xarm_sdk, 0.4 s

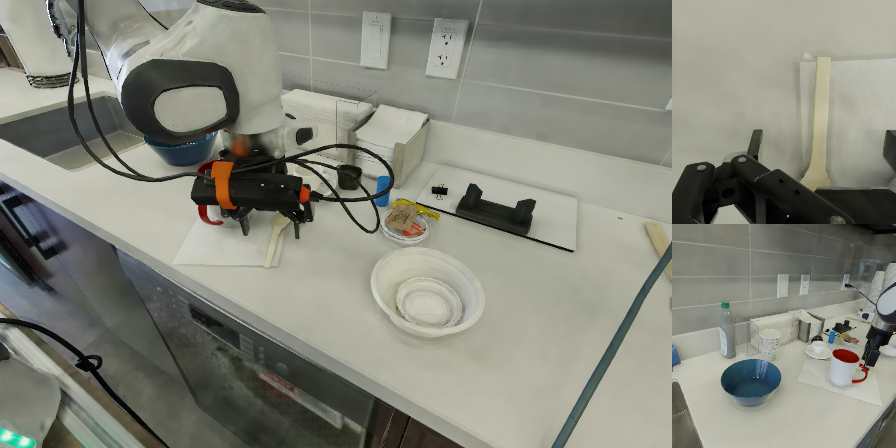R 397 -109 31, 9 5 -100, -45 89 0, 87. Camera 70 -431 411, 67 40 -62, 51 -86 1
arm.set_servo_cartesian([396.8, -108.8, 30.8, 179.9, 5.7, -153.1])
arm.set_gripper_position(844)

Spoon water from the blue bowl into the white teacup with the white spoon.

arm.set_servo_cartesian([398.1, -108.2, 28.8, 179.9, 5.7, -153.1])
arm.set_gripper_position(337)
